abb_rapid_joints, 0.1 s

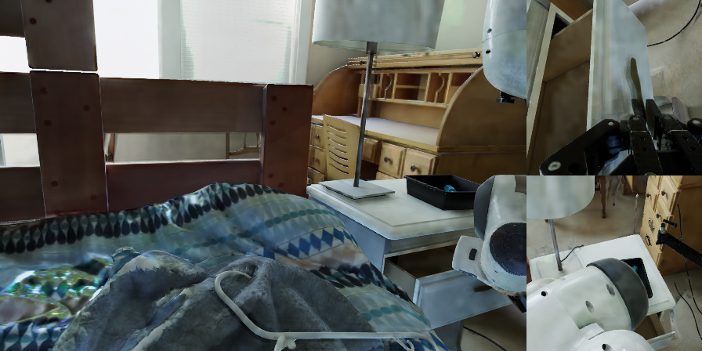R joints -7 57 3 -131 -105 118 56, 334 -191 -34, 8 -83 -55, -72 33 -61, 10. Camera 280 671 359, 63 -73 -25, -75 -66 4
MoveAbsJ [-7.1,57.1,3.2,-131.4,-104.9,118.0,56.3], vmax, fine, tool0;
g_MoveTo 10.2;

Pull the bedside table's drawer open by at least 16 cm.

MoveAbsJ [-7.4,56.5,3.6,-132.7,-104.3,118.8,56.1], vmax, fine, tool0;
g_MoveTo 23.0;
